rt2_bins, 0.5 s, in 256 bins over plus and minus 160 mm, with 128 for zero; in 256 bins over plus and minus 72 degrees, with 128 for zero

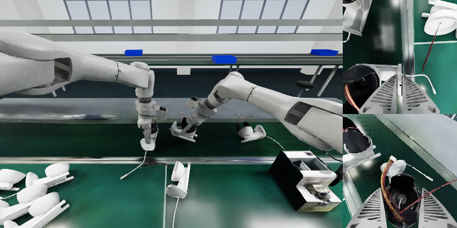R 536 -70 99, 31 39 -87, 80 -60 1, 99. L 423 144 109, -1 4 -100, -100 5 1, 11. Base. Camera -112 24 627, 84 0 -55, 0 -100 0

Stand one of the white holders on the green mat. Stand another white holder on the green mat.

0 128 128 129 128 128 128 93 128 127 128 128 128 128 255 128 128 128
